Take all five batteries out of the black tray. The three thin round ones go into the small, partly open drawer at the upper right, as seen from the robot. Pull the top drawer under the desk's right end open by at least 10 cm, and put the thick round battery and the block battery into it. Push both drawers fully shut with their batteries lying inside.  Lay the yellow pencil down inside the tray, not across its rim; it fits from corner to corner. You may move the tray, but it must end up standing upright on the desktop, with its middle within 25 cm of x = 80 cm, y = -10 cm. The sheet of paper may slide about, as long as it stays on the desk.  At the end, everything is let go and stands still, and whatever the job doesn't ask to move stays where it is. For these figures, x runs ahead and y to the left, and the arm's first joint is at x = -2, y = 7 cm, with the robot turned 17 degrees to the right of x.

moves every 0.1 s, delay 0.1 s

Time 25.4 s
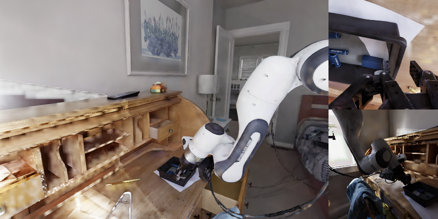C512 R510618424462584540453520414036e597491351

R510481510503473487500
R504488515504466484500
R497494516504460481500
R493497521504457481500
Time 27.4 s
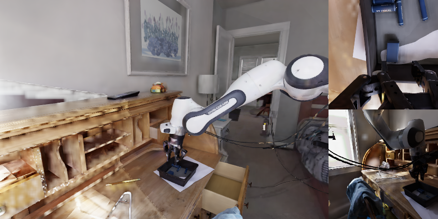C512 R506611442485598509578517440041e614503385

R500503502
R501501503
R502500503
R502499501
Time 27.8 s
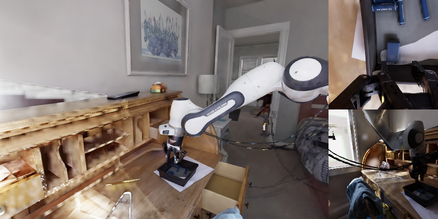C512 R506612442486599509579517441041e613504385

hold
hold
hold
hold
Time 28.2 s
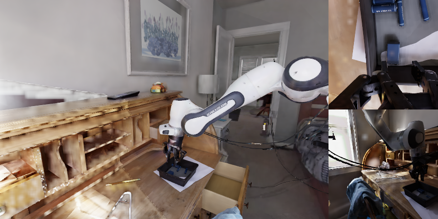C512 R506612442486599510578517440041e613504385

hold
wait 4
R497512501
R493524502
R491535503
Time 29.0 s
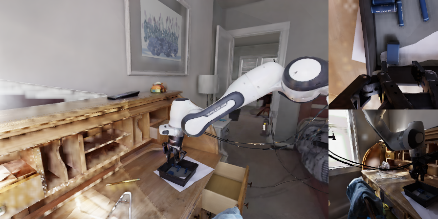C512 R507613442488599510578516440041e612505385

R487543504
R485540506
R485535507500501504500
R486528507500501504500
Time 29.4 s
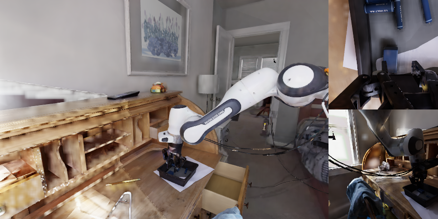C512 R506623442490599510579514440041e609510386

R487524506500501504500
R488518505500500504500
R489514504500500504500
R489510503500500504500
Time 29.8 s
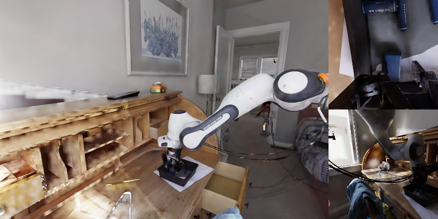C512 R505628443489599510578515440041e608513387

R491509502500500503500
R491509502
R491509502
R493509502500500503460
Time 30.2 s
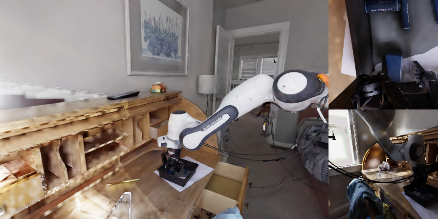C512 R505628443488599511578516440041e608514387

R495507501500500502460
R497503502500500501462
R499500501500500500471
R500500500500500500472
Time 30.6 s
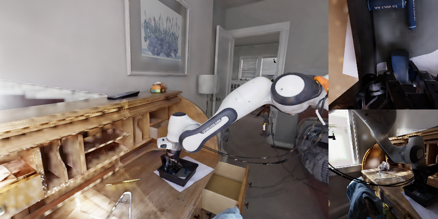C512 R503630444486598511578517440028e607516388

R500500499500500500472
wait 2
R504487498
R508475498
R511456496
R515439493
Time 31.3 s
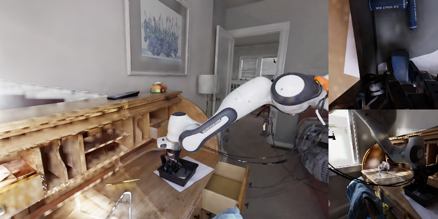C512 R502628445486598511578518440028e608514387

R520429489498502499490
R527427484497504497490
R544445484496513496490
R559465485494521496490
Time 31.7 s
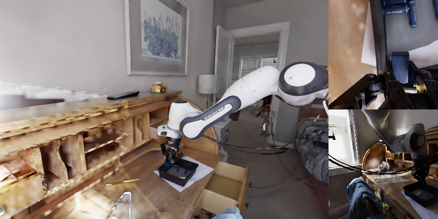C512 R504610446484598513574521436028e612505385

R578485488493532496490
R592497492492539496490
R599500494492543496490
R599498494493544498490
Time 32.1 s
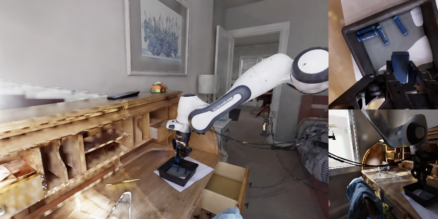C512 R523609446491599510548513413027e620495382

R597495493494545498490
R595493492494545498490
R594493491494545498490
R592493490494545499490
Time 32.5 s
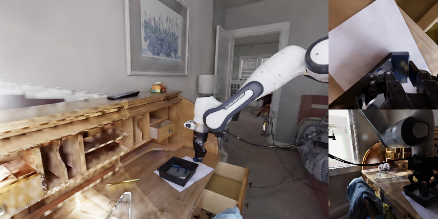C512 R545611449496600507511508401027e627488378

R590501490494545499490
R589508490495545499490
R576528489495538499490
R562545488496532499490
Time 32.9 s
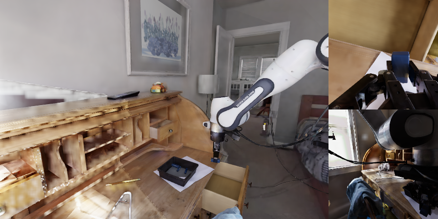C512 R569614451499600503467503406027e633483375

R539560486497521500490
R520570486497512501490
R507576488498505501490
R501578491
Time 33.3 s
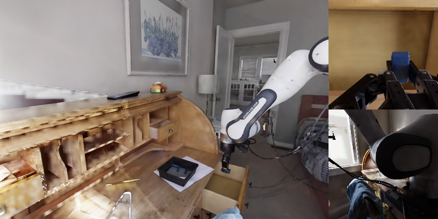C512 R582631449500600501447501415027e633487380

R500576495
R500574499
R501560503
R501548504
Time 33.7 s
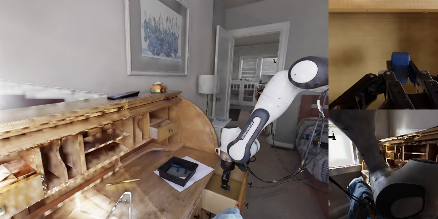C512 R582654446499600500447499415027e628500390

R501535505
R501526505
R501515504
R502508503
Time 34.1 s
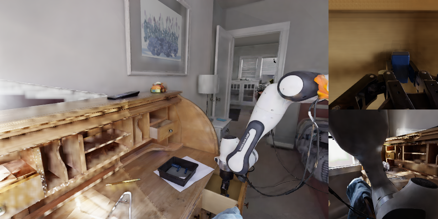C512 R581668447499600500447499415027e625510395

R502501502
R503498501
R503498500
R504497499
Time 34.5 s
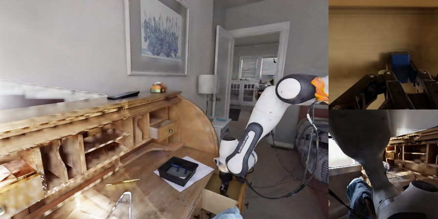C512 R581668448499600500447500415027e624512395

R503498499500501499515
R503498499500501499515
R502498498500500499515
R501497498500500499508
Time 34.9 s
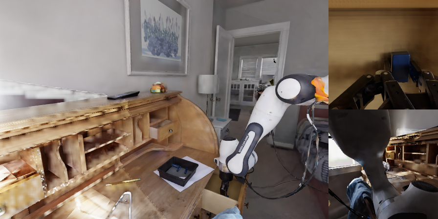C512 R582669448500600500446500416038e624512395

R501497498
R501497498
R502497499
R502497499
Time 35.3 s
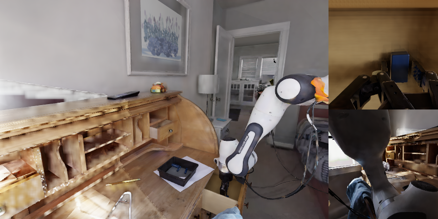C512 R581669448500600500446500416042e624511395

R502497499
R502497498
R502498498
R502499497
R501499498
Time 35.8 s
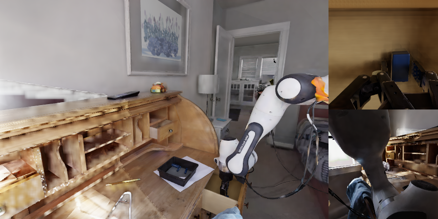C512 R582668448500600501446501416042e624511395

hold
hold
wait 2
R500487500
R500473500
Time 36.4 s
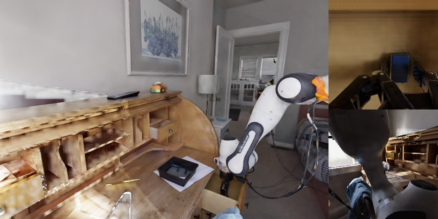C512 R582668447501600500446501416042e624510394

R500446500
R499424498
R499408496
R501401494
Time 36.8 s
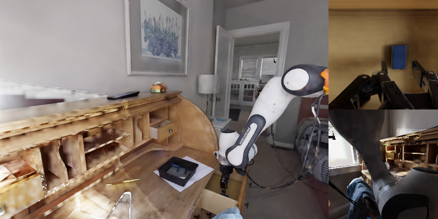C512 R582655449502600501446502416042e626502390

R501400492
R500403491498499502500
R484415494499499502500
R468426497501498502500
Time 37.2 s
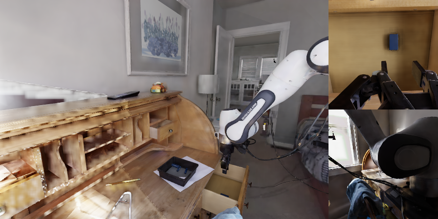C512 R581625450503600502445503417042e632485377

R442451502502499502500
R422472507503500502500
R407492512504501502500
R401505518504501501500
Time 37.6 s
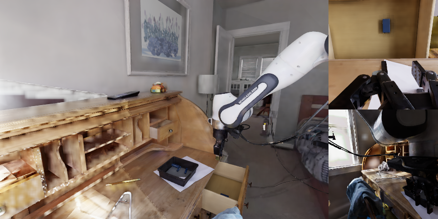C512 R567607449503600506445507417042e630479369

R401514523504501500500
R402519529504502499500
R403522531504502499500
R402523532504502499500
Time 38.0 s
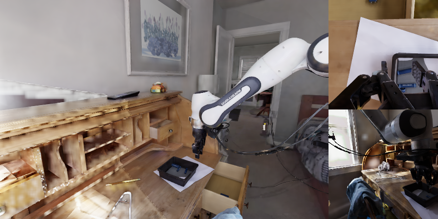C512 R540605450504599512445512417042e619487373

R414522530503502500500
R426521528
R449519524
R468517522501501501500
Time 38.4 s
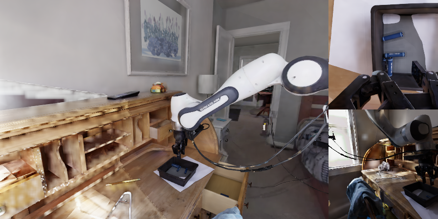C512 R518608454505599515444515418042e606501377

R482514518
R489512514
R492510511
R493509508
